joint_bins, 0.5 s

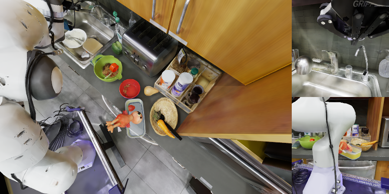R joints 36 34 30 -90 -83 148 84, 440 714 274, 65 45 -61, 57 -82 -1, 0. Camera 365 -107 806, 17 23 -96, 83 -56 1

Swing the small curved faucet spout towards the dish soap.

128 128 127 128 128 128 128 1
